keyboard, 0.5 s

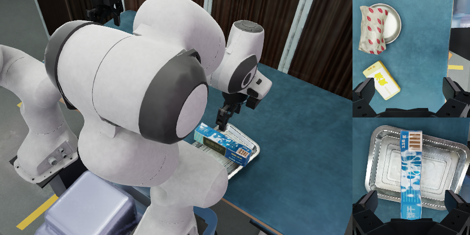R 168 734 642, -1 100 -1, -58 -1 -81, 85. L -231 605 936, -1 100 -1, -58 -1 -82, 85. Camera 909, 0 75 66, 100 0 0

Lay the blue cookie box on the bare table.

R> a4 f33
